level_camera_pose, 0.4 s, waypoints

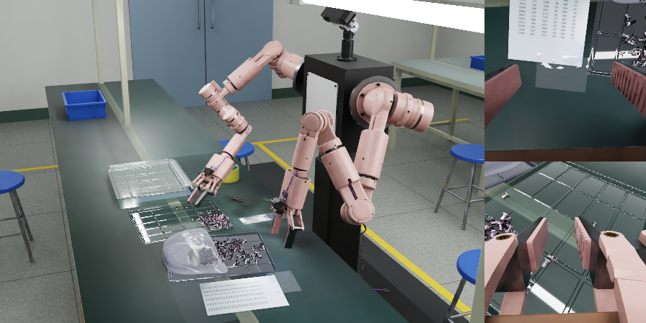R -161 787 1766, -52 56 -64, -81 -10 58, 27. L 102 716 1346, -23 97 -10, -34 2 94, 81. Camera 837, 0 34 94, 100 0 0
R460697692448556436419490558027 L525679586477597490466502594081

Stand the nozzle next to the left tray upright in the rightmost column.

R460694674483570430403500523028
